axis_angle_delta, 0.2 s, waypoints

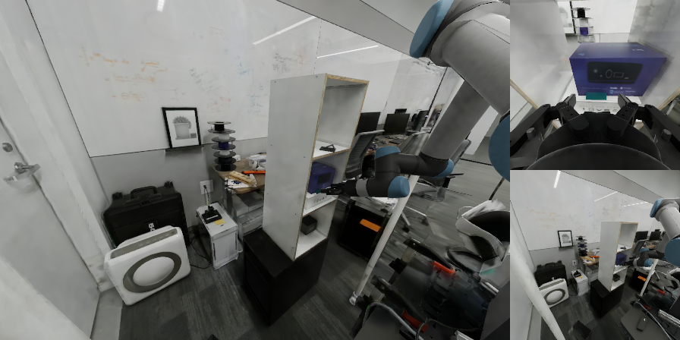R 576 -172 -184, 89 5 -45, 6 -100 -1, 85. Camera 168 511 216, 78 -48 -40, -52 -85 2

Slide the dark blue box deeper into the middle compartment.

position: 1.3 0.1 -1.0; rotation: -0.17 -0.89 -0.42 0.8
